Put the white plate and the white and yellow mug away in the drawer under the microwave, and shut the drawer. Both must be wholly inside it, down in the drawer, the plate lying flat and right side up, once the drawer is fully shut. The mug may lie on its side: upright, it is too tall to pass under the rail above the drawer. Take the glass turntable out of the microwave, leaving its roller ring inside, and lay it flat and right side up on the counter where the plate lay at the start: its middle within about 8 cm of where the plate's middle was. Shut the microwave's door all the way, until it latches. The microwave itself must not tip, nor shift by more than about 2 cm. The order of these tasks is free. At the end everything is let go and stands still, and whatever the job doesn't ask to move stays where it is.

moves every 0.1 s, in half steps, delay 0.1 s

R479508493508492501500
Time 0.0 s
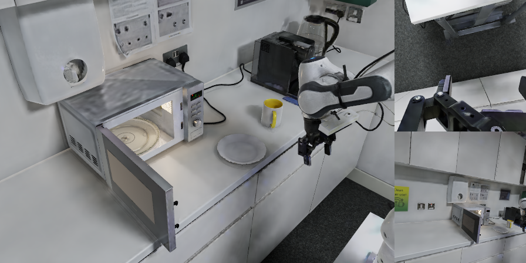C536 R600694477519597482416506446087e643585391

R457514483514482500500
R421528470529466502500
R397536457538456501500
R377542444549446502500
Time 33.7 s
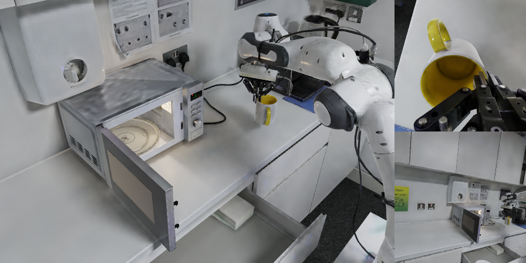C536 R559686559500600500407500537006e600613446

R498504502
hold
hold
hold
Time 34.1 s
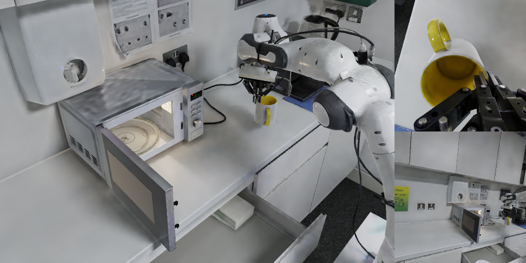C536 R559687560501600500407501537006e600614446

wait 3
R489496475497492506494
R480492452493482511494
R462486408489466520494
R448478370484454528494
R439472333480444535494
R434466311479436539494
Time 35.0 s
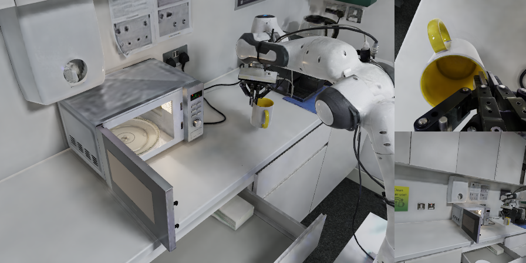C536 R554686552496600495403497524006e601610443

R439468296478434543494
R442470290478434545494
R455480286476436548494
R467486284476438550494
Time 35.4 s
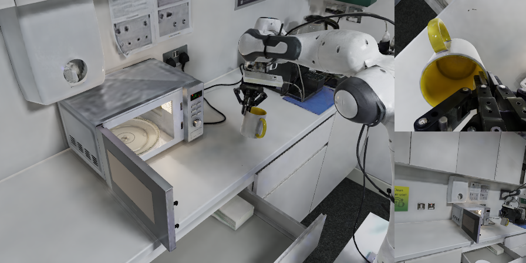C536 R543682527482596481402480495006e607600433

R485496284477444554494
R497504284477448556494
R516512286477454557494
R528518288477460557494
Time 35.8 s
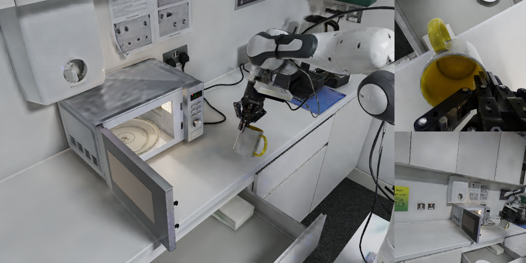C536 R538682499468587461414456473006e615593423

R539526293476466560494
R546532298476470560494
R541550307478476559494
R534562316479482557494
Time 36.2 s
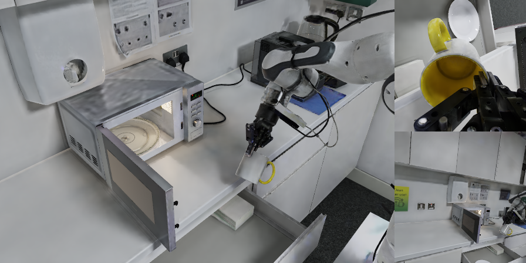C536 R543687472456570443435432466006e623588416

R517584336483488553494
R503598352486492548494
R484616379491498541494
R469632403494502533494
